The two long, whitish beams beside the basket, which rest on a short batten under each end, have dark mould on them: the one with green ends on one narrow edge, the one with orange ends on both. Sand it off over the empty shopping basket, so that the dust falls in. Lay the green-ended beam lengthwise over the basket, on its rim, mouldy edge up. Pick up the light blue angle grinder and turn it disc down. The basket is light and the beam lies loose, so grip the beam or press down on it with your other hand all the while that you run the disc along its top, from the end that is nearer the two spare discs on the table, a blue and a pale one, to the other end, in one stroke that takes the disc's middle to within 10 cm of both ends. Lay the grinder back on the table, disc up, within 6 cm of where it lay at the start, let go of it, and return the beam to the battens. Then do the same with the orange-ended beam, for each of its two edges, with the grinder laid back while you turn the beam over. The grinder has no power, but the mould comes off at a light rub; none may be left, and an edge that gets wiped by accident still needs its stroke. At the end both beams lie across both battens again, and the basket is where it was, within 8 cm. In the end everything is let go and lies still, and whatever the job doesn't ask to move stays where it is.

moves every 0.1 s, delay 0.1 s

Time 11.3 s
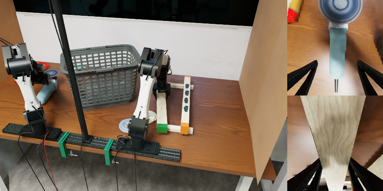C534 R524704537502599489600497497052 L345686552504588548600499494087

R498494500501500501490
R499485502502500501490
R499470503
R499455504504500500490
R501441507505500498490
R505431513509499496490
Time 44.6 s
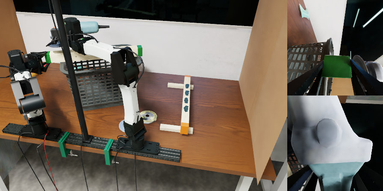C534 R405599548468498595497400497062 L371635541546500589498400501053

R502496498
R502497498
R502498498
R502498498
R501498498
R501498498
R502498498
R501498498
R501498498
R502498498
R501498498
R501498498
R507495496496498507490
R513492493492497514490
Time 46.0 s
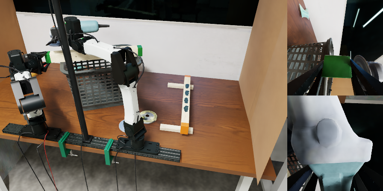C534 R405599548468498595497400497062 L371635541547500589498400501053

R520486489487495524490 L499500500500499500518
R525478487485495532490 L498500501500499500518
R528472485483495539490 L491500503500495500533
R529467484481495544490 L475500508501486501518
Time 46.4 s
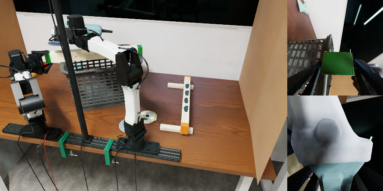C534 R410599544464508593511401513062 L374635540552500585497400502074

R527467484479494547490 L457500513501477502508
R525469484478494549490 L443500516501470502500
R520474487476493549490 L439499517501468502500
R515481491474492549490 L440498516502468503500
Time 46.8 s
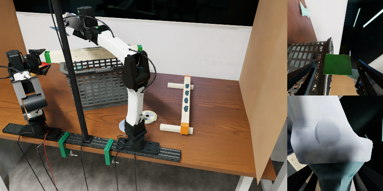C534 R421590538458511590547418533062 L369635540546500589496400502087

R509489497472491548490 L456479511503472510500
R504496501471490547490 L470461506504475517500
R500502506469489546490 L491435499509482529500
R498506509468489545490 L506421494513487538500
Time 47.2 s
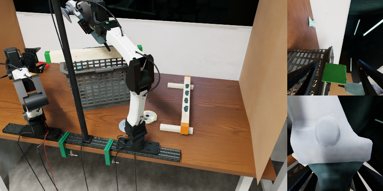C534 R429583535448509585575457550062 L364632542534506594498400507087

R497510512467488545490 L518422490513491542500
R497512513467488544490 L526425488513495544500
R497517515467488543490 L532431485514501546500
R497527517464487541490 L528440487515501547500
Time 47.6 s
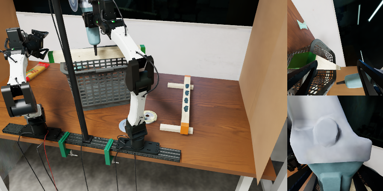C534 R432578537439503579579506561062 L380608535542510590530405497087

R496541520461486537490 L524454492514501547500
R495551525459485535490 L521463497514501546500
R494557528459486531490 L519468499516502546500
R495559530459487529490 L518471501517503545500
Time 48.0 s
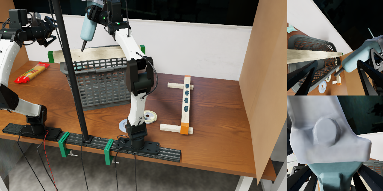C534 R436575538430493571559551563062 L400593525559521578560424475087

R496556529462489525490 L517477503518503544500
R496552528466490522490 L518482506519503543500
R495548526474493513490 L517489509519502541500
R493548525479496506490 L516493513520501540500
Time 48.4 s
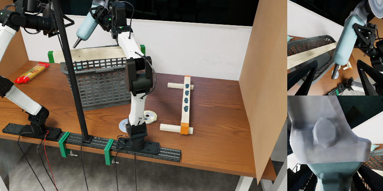C534 R438578540425490565534579551062 L416586516568537564573453450087

R492548525484498500490 L513502520520497537500
R493547527487500498490 L513509526519494535500
R494546528488501497490 L499505527517490525500
R495546528489502496490 L487498528516487515500
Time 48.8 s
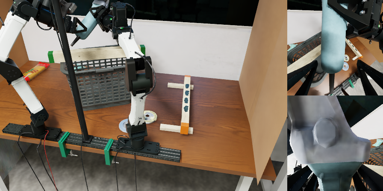C534 R437578539423489563527584547062 L429590515562554557574483435087

R495544527490502496490 L480493525513486509500
R496537524491502497490 L480492521511487507500
R498526518494502498490 L482492519510488506500
R500510509 L484495519510489506500
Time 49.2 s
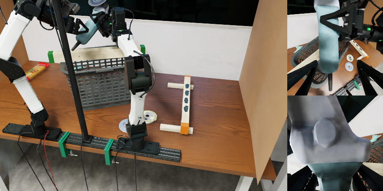C534 R435589545423498564529587539062 L428590517558554561576490436087

R502494499 L486497518508490506500
R503484493505500501490 L488498516507491505500
R501483491505499501490 L490499512505492504500
R501483491505498501490 L492500510503493502500
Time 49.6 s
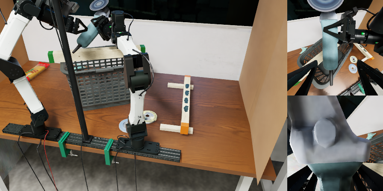C534 R435594549424501565531588535062 L426589519554552566579496439087

R501484491504498500490 L494501507502495501500
R501484491504499500490 L497502504501497501500
R501484491504499500490 L498502502
R500484491504499501490 L498500500
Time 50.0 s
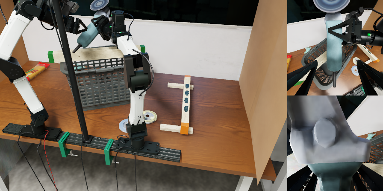C534 R436594549425501566532588535062 L425590521549552570582499443087

R500485491504499501490
R500486492504499501490
R500488494503499501490
R499492496
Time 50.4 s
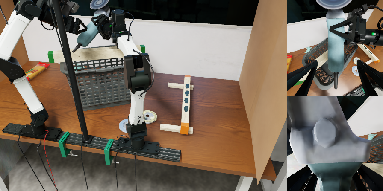C534 R436591547424499565531588537062 L425590521549552570582500443087

R499498499
R499503502
R499507505
R499507506
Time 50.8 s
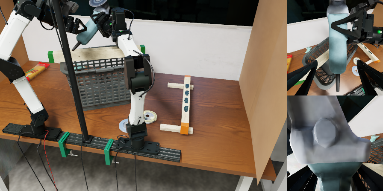C534 R436588545424497564530587540062 L425589521549552570582500443087

R499507506
R499507505
R499507505
R500507505
R500507505
R499507505 L503503504498500500500
R499507505 L506506508497500501500
R499507505 L514513517496500502500
R499507505 L522520525495500504500
R500507505 L526527530495500504500
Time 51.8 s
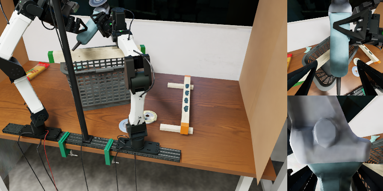C534 R436588545424497564530587540062 L426591524548553570583498444087

R500507505 L528531532495501504500
R499506504 L522527525496501504500
R499505502 L517522519497502504500
R500503501 L511513510499502503500
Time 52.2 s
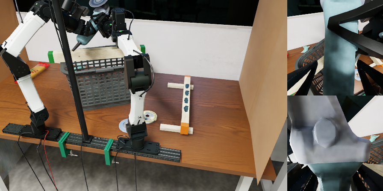C534 R436589546424497564530587539062 L433599534546557569584497446087

L507508506500502502500
L505505503
L503504502
L503503502
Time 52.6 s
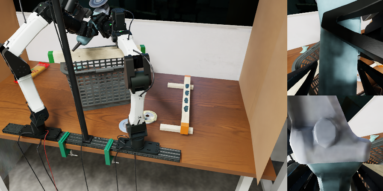C534 R436589546424498565530587539062 L434600535546557568584497445087

L503503502
L503503502500501502460
L502503502499501502460
L502503501499501501460
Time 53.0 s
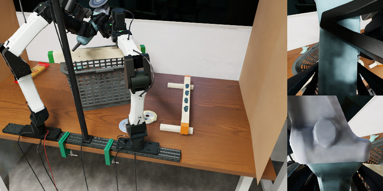C534 R436589546424498565530587539062 L434601535546557568583498444061

L501502501500500501460
L501502501500500501460
L501502501500500501460
R498518505495499498490 L499491500502500498490
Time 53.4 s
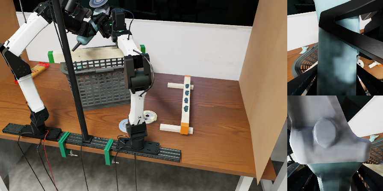C534 R436589547424498565530587539062 L435601535547557567583498444056

R496536510490499497490 L496479499505499496490
R493553515485498495490 L493468498508498493490
R492571519480498493490 L489455496512498490490
R491583521477499492504 L486445494515497488490
R490596524474498490500 L482436492517497485490
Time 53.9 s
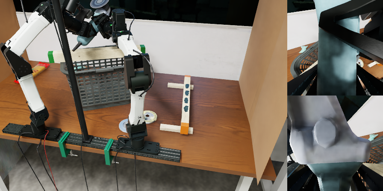C534 R437591547424499565530588537062 L435602536546559566583497444056

R491602524472499490514 L481431492519496484490
R492606524472499489514 L479425491521496483490
R497603519472499489521 L476423494521497483490
R503597514473499491513 L473419495522497481490
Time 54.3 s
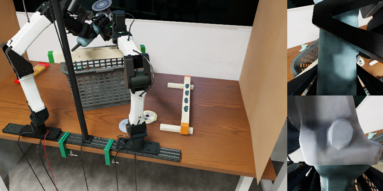C534 R436594548424501565530589534077 L435605536544563564583499444056

R510590506474498492506 L466412499524498479490
R517585499475498493500 L460407502526497478490
R513581499476496491500 L456404505528498479490
R506581502477493489500 L455403505529499480490
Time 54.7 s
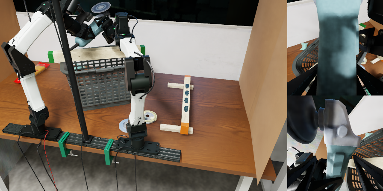C534 R442595545425502567532589533086 L430607541542567561583499444056

R499583511478491485500 L451406501529500483490
R495581516479490483500 L448408497529500486490
R492572519483489482500 L443413492529498490490
R490570522485488481500 L442417490529497493490
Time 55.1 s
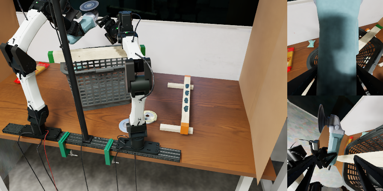C534 R444595542423508564538585536086 L413608551536569563587499451056

R489573525485488480500 L441421490529496495490
R489574526486488479500 L441424489530496497490
R489573525487487479500 L444428491530496499490
R489572525488487479500 L447433492528497502490
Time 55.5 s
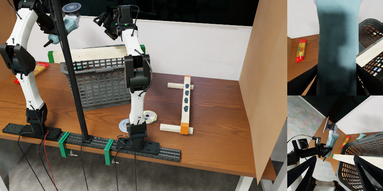C534 R442593543421516559549575545086 L388610556523573565593503464056

R489572525489487478500 L453444492525499503490
R489573525489487478500 L457453496523500503490
R489574524490486478500 L463464501522501502490
R488575523490486478500 L468474504521502501490
